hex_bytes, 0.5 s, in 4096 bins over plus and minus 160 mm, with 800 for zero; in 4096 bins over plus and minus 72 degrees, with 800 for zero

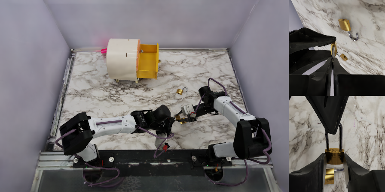R 187 863 352, -86 49 -15, -31 -26 91, 30. L 145 838 323, 70 71 9, -71 70 5, 4. Camera 962, 0 87 49, 100 0 0

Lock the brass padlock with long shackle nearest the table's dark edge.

7ED8047F28067F5803FFF836809761800800800FFF
